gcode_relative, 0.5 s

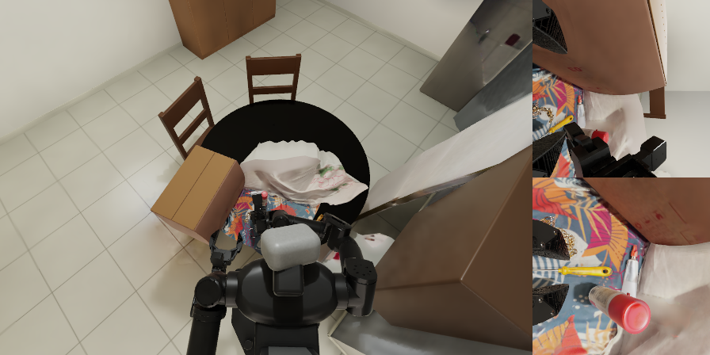R 411 113 71, 52 9 -85, 18 -98 0, 30. L 271 242 200, 96 -11 -25, -11 -99 -1, 92. Camera -36 59 1340, 46 1 -89, 2 -100 0

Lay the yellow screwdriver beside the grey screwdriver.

T1 G91 G1 X10.6 Y2.2 Z-16.5 A0.0 B0.0 C-0.1 S31.6
